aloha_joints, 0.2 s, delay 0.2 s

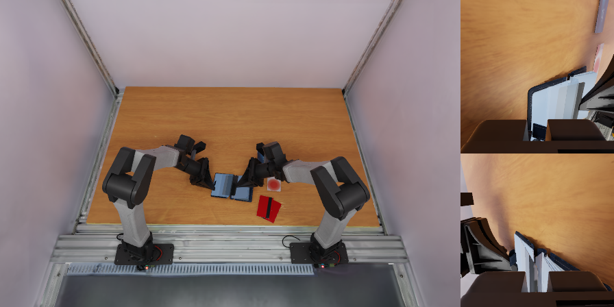R joints 27 103 45 5 -41 49, 247 -29 30, 11 79 -61, -9 -60 -80, 0. L joints -20 110 57 -24 46 -19, 243 75 14, -10 -73 -67, -7 -67 74, 0. Camera -141 14 947, 50 -1 -86, -1 -100 1
[-0.350, 1.923, 1.002, -0.421, 0.808, -0.338, 0.00, 0.467, 1.792, 0.780, 0.087, -0.712, 0.856, 0.01]

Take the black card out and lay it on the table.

[-0.345, 1.922, 0.995, -0.420, 0.781, -0.334, 0.00, 0.437, 1.793, 0.735, 0.169, -0.779, 0.880, 0.00]
